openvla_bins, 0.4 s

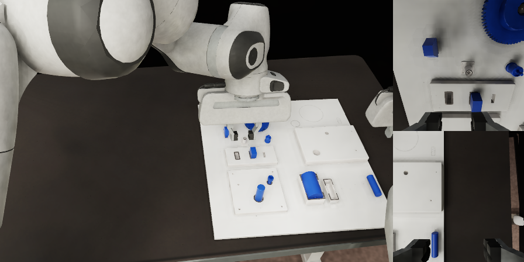R 440 0 795, -2 67 74, 100 -5 8, 51. L 106 9 860, 1 90 44, 100 -5 8, 27. Camera 708, 2 -67 -74

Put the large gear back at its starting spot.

102 123 140 128 128 128 169 92 129 114 144 127 129 90
